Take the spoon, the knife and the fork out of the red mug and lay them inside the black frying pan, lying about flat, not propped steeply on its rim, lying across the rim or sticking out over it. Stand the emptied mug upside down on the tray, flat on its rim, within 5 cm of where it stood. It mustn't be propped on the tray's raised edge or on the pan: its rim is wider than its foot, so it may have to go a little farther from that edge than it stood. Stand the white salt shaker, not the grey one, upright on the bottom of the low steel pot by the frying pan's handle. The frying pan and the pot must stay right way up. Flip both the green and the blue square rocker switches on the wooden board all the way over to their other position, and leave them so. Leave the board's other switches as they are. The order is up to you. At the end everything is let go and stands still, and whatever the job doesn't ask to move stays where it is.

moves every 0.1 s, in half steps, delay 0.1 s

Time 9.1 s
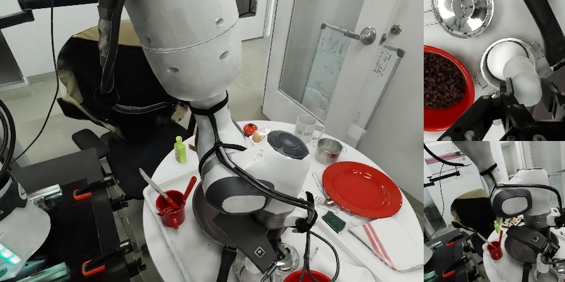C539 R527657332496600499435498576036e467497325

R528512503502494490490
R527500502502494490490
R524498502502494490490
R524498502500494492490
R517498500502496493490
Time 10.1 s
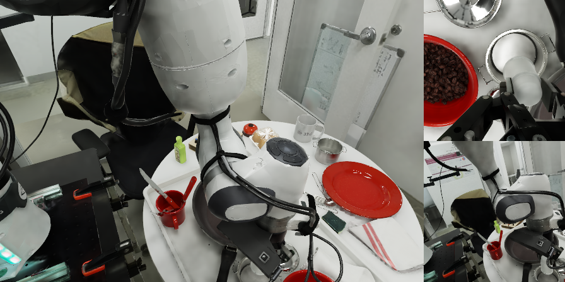C539 R530660332500600500433500574036e469501324

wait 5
R496518493
R492538489
R493558487
R495574489
R500568492
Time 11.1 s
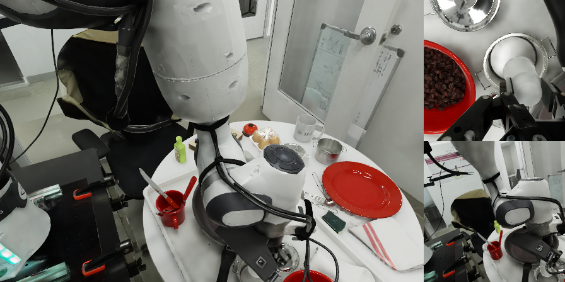C539 R529664332499600501433499574036e471503323

R504558493
R507544493
R509534492
R507520490
R507512490
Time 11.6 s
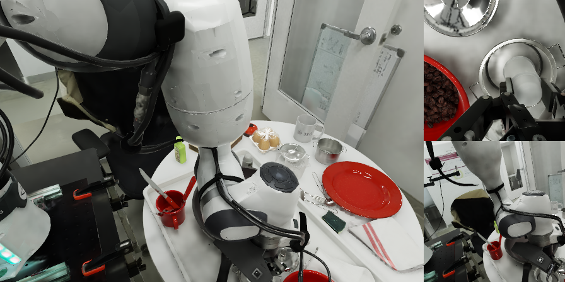C539 R529673332499600502433498575036e474511323

R504506490
R504502490
R502502490
R502502490
R500502492
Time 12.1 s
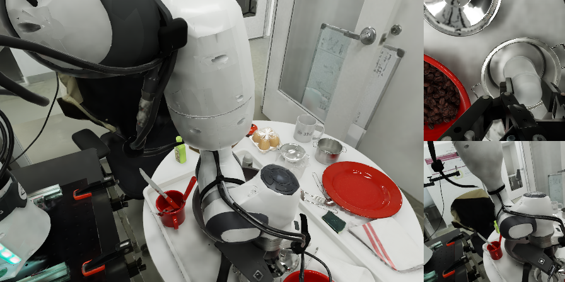C539 R529674331500600502433499575036e475512323

hold
hold
hold
hold
hold
